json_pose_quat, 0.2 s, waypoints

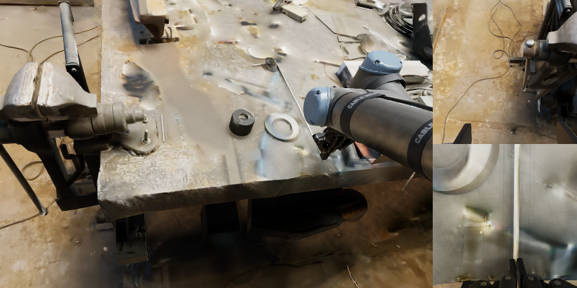R 414 -544 38, -9 1 -100, -13 -99 0, 5. L 374 379 375, 48 1 -88, 2 -100 0, 88. Camera 75 -2 712, 52 -29 -80, -30 -94 15
{"right": {"position": [0.414, -0.544, 0.038], "rotation": [0.004, -0.997, 0.063, 0.047], "gripper": 0.005}, "left": {"position": [0.374, 0.379, 0.375], "rotation": [0.005, -0.969, -0.011, -0.248], "gripper": 0.088}}

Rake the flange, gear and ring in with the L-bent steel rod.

{"right": {"position": [0.371, -0.539, 0.036], "rotation": [0.004, -0.997, 0.063, 0.048], "gripper": 0.000}}
